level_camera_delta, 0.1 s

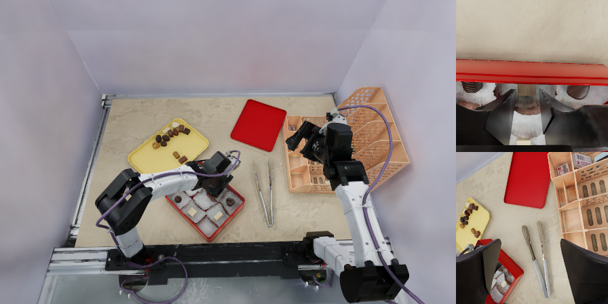R 258 728 461, -14 56 82, 89 42 -14, 87. L -30 947 392, 27 90 33, 76 1 -65, 36. Camera 979, 2 86 51, 100 -2 0

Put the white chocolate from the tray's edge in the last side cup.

R500500500 L498462500500500500499
